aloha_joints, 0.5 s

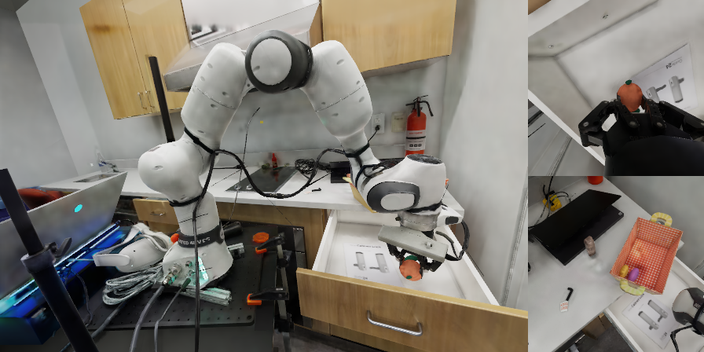R joints -12 41 11 -116 -1 158 -49, 592 13 89, 3 12 -99, -73 68 5, 45. Camera 268 -541 573, -11 96 -27, 99 8 -13
[-0.214, 0.714, 0.193, -2.025, -0.026, 2.761, -0.861, 0.51]

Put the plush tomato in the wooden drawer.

[-0.187, 0.771, 0.166, -1.971, -0.057, 2.772, -0.868, 0.05]
